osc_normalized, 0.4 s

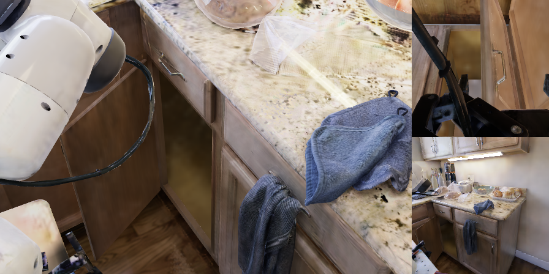R 141 545 -240, 59 6 -81, -10 99 -1, 87. Camera 114 -431 755, 30 60 -74, 89 -45 0

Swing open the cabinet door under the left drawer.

done
